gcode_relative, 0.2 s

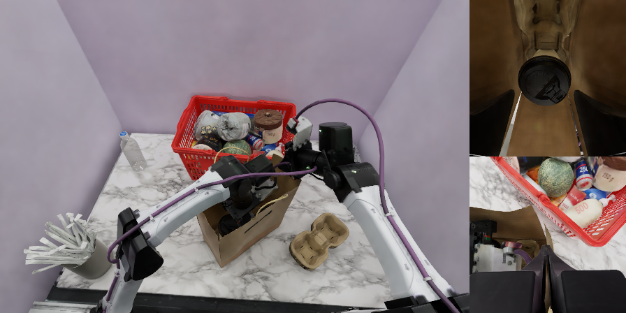R 387 -145 298, 64 58 -50, 64 -76 -5, 2. L 271 -18 169, 14 -14 -98, -77 -64 -2, 85. Camera -42 -24 833, 64 3 -76, 5 -100 1

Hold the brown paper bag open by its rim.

T1 G91 G1 X0.0 Y0.0 Z0.0 A0.0 B0.0 C0.0 S0.0
T2 G91 G1 X-0.4 Y-0.2 Z2.1 A-0.1 B0.0 C0.0 S86.4
